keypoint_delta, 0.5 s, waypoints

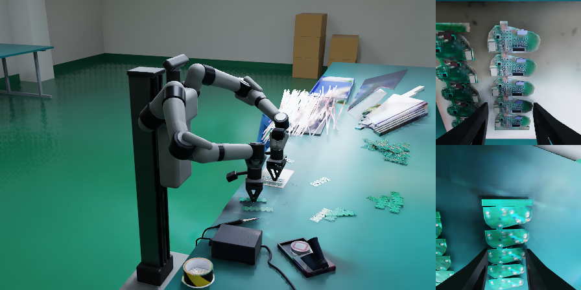R 143 804 1590, -1 100 0, 5 0 100, 36. L 258 802 1789, 2 100 0, 39 0 92, 43. Base. Camera 819, 0 34 94, 100 0 0

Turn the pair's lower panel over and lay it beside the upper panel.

R518447470485479654492461575 L533452541416505430446442403 B500500500
